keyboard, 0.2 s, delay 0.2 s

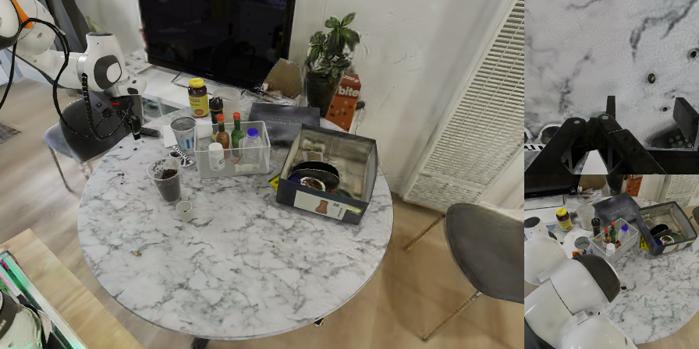R -454 647 862, -1 100 -2, -71 1 70, 58. Camera 735, 2 70 71, 100 -3 0

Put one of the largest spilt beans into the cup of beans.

> a2 f6 w1 x1
